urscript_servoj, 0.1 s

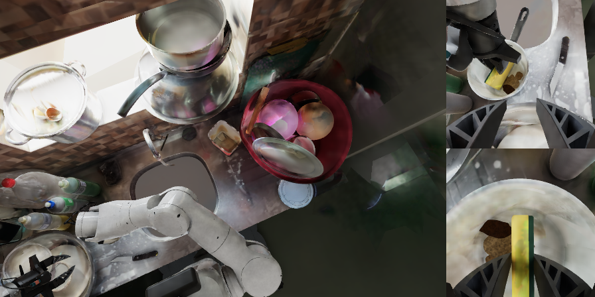R joints -161 117 146 -65 140 46 -11, 333 275 70, 10 26 -96, 93 -38 0, 22. L joints 71 55 -40 -114 -64 -34 -60, 235 374 221, 18 -50 -85, -98 -8 -16, 42. Camera 170 -169 1159, 24 -11 -96, -39 -92 0
servoj([-2.8058, 2.0383, 2.5511, -1.1277, 2.4480, 0.8109, -0.1964]) # right
rq_move(193) # right
servoj([1.2466, 0.9596, -0.7036, -1.9919, -1.1257, -0.5972, -1.0503]) # left
rq_move(134) # left

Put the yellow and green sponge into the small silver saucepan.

servoj([-2.8072, 2.0380, 2.5487, -1.1320, 2.4363, 0.8084, -0.1881]) # right
rq_move(148) # right
rq_move(131) # left
